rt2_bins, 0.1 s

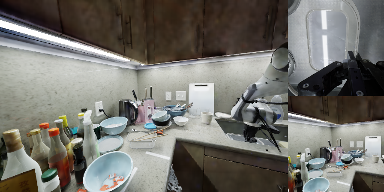R 345 -568 86, 7 -12 -99, -47 87 -14, 5. Camera 261 405 571, 79 -59 -15, -60 -80 -5

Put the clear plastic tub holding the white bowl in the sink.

0 128 128 128 127 128 128 255
